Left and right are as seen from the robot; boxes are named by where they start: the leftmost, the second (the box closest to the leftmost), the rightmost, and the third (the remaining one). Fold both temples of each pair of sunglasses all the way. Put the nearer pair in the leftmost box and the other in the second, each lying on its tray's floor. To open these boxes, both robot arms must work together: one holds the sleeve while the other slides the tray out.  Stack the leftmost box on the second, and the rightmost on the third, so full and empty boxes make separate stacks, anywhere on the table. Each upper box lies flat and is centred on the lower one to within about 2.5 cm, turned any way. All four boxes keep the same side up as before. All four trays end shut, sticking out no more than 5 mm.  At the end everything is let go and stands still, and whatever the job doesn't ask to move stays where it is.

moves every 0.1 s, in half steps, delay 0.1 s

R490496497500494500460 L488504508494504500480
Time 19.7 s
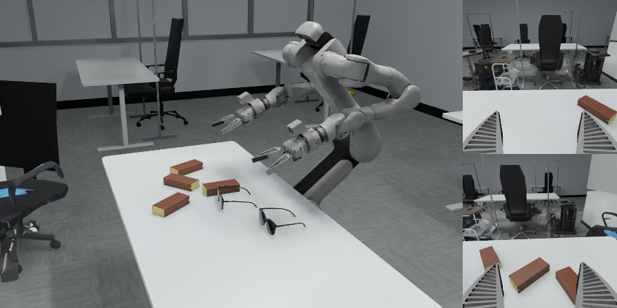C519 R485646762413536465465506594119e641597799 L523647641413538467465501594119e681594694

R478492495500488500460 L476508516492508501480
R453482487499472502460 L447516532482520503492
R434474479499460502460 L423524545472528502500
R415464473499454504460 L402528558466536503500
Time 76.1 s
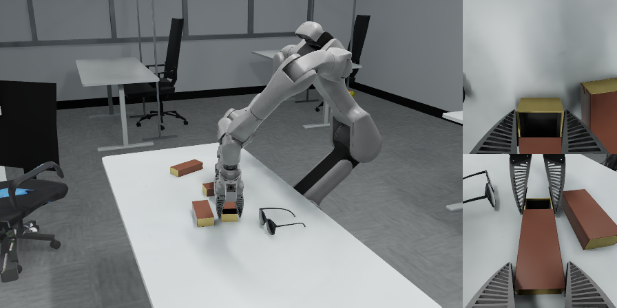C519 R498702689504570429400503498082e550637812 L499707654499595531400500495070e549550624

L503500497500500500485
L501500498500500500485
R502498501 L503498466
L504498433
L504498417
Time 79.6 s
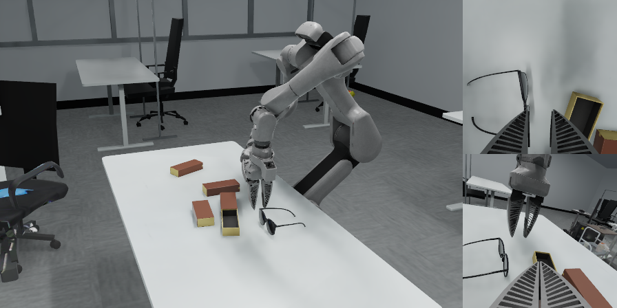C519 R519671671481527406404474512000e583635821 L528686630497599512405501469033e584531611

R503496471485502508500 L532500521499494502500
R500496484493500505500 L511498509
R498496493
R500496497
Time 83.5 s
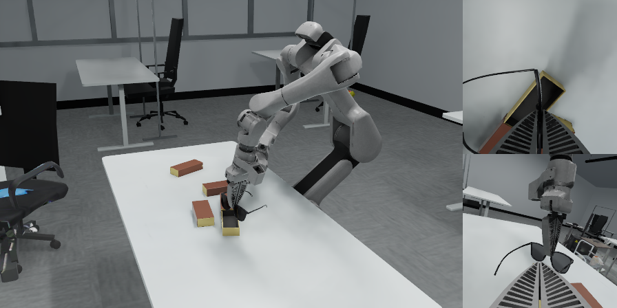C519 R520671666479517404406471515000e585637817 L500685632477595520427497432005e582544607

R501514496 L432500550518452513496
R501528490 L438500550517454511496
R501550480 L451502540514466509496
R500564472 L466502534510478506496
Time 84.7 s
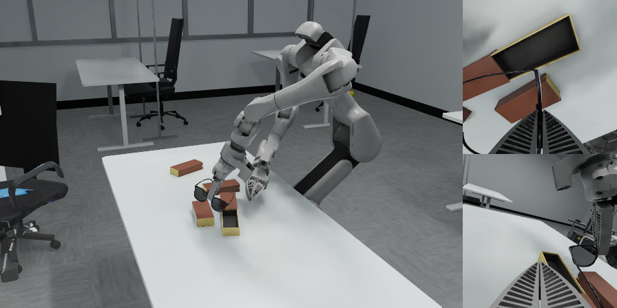C519 R521687660479518404406471515000e583640808 L481684644457588520461502408004e577549607

hold
hold
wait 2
R479502472
R455502444
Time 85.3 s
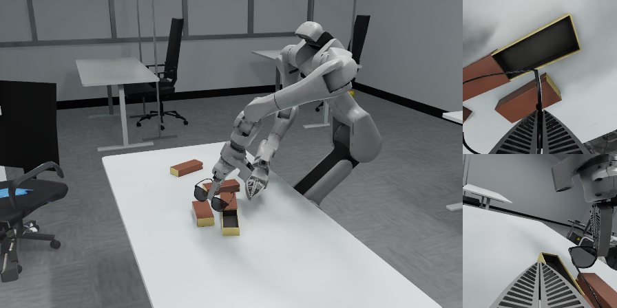C519 R521686659479517404406471515000e582641806 L481684644457588520461502408004e577549607

R438494440
R435488450
R426478482
R417466509
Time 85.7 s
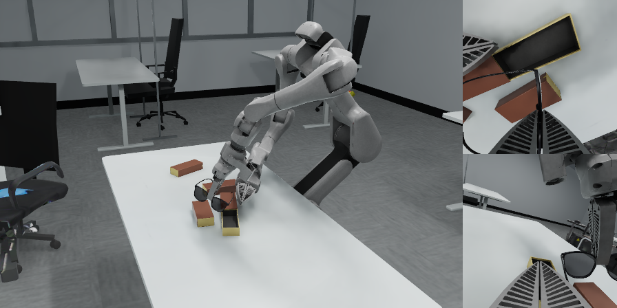C519 R510685649479517404406470515000e575644797 L481684644457588520461502408004e577549607

R415470505
R425478490
R441484480
R451488477
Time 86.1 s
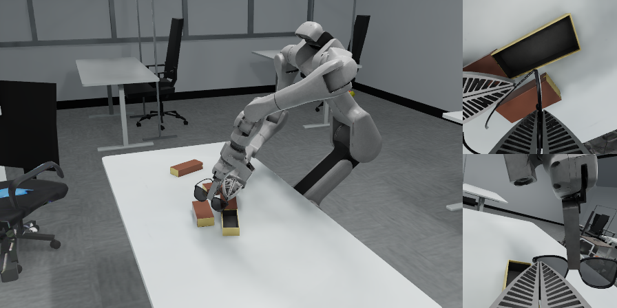C519 R497680648480517404406470515000e568644794 L481684644457588520461502408004e577549607

R469494481
R482498487
R492500494
R494500498
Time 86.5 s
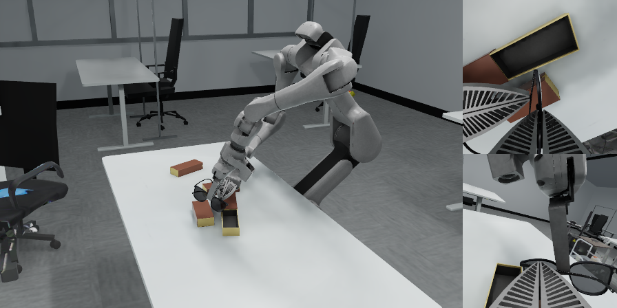C519 R492679645479517404406470515000e565645791 L481684644457588520461502408004e577549607

R505492522 L502500504
R513486547 L502500504
R502464557
R492444550
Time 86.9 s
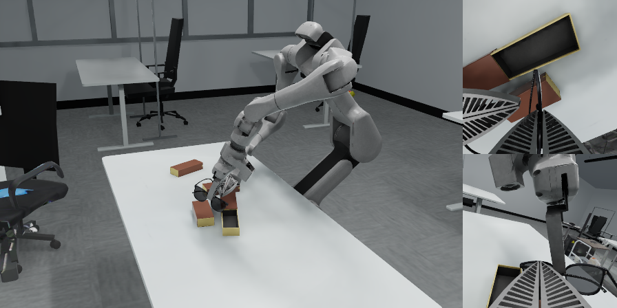C519 R493675650479516404406469515000e565644795 L481684644457588520461502408004e577549607

R449442546
R413454545
R390454544
R387450541
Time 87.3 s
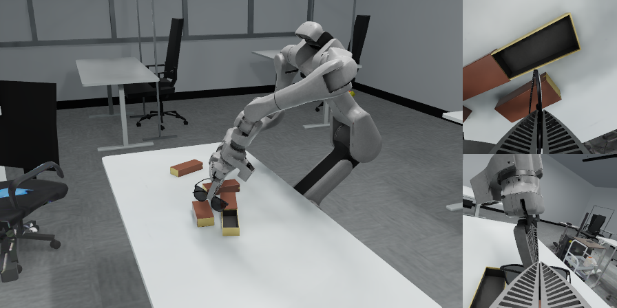C519 R482665659479517404406471515000e562643800 L481684645457588521461502408004e577549607

R405466535e451494490
R422478531e462494489
R449510520
R463532516
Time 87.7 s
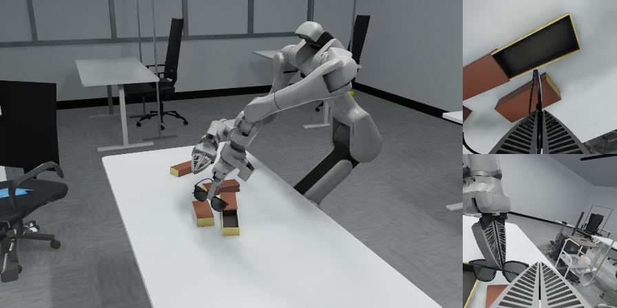C519 R466660666479518404406470515000e553642799 L481684644457588520461502408004e577549607

R496534502
R523524491
R553526477
R575536469
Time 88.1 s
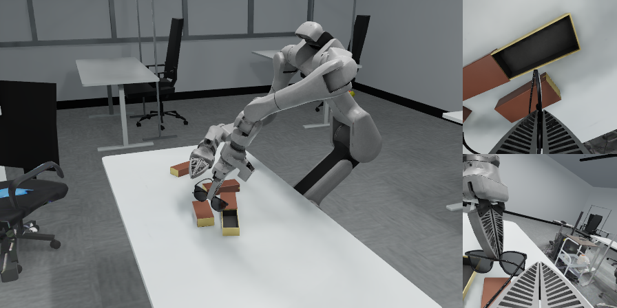C519 R465666665479517404406470516000e553642797 L481684644457588520461502408004e577549607

R568530456
R548524449
R523518454
R505512463
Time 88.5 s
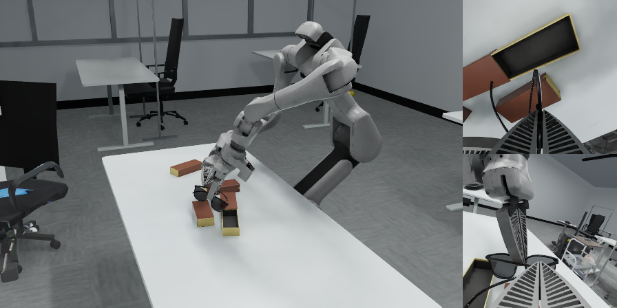C519 R477672657479517404406470515000e559644795 L481684644457588520461502408004e577549607

R493502474
R493500484
R492500494
R494502498
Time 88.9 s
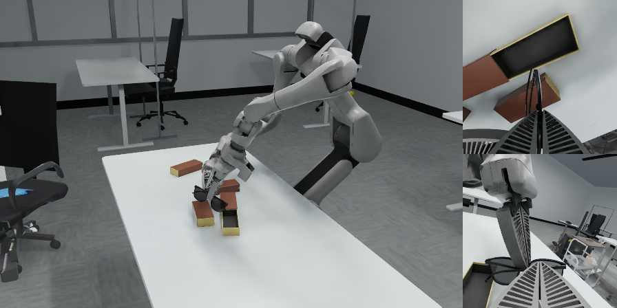C519 R478673652479517404406471515000e558644791 L481684644457588520461502408004e577549607

R508498522 L502500504
R517492545 L500500506
R538496576
R559498594
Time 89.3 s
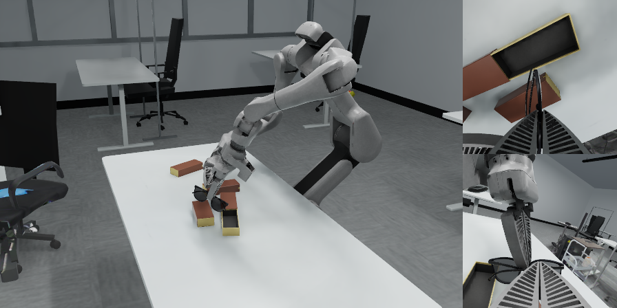C519 R480670657479516404406469515000e561644796 L481684644457588520461502408004e577549607

R544506563
R519510524
R500500506
R496498505
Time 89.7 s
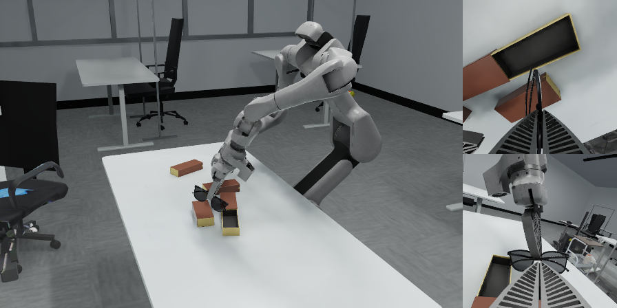C519 R487671666479518404406470515000e567642805 L481684644457588520461502408004e577549607

R495498503
R495498503
R497500503
hold
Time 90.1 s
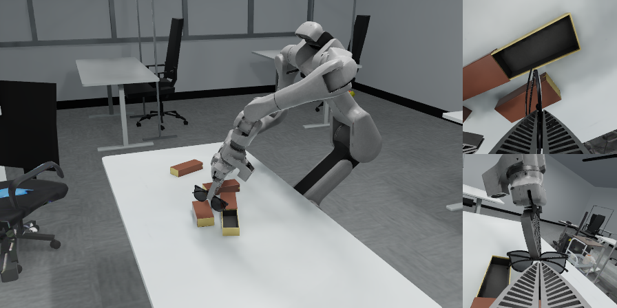C519 R486670667479517404406470515000e567642805 L481684644457588520461502408004e577549607

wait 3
R502504501505500497540 L503496497496504502496
R503506500509500492540 L507492495492506504496
R507516501520496485540 L514480486481512510496
R512522502530494480540 L518470481473520514496
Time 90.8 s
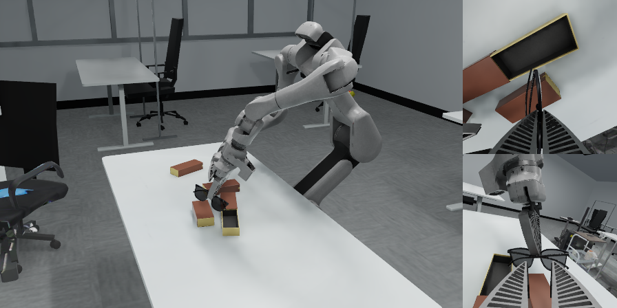C519 R487672667480523405404474513040e566642805 L482683644456588518458497409004e579549607

R506518502538494477540 L523462482466524516496
R507520501542492475540 L524460481462526518496
R515522513538492477530 L524470486463528519496
R517522527535494480516 L522482487463528519496
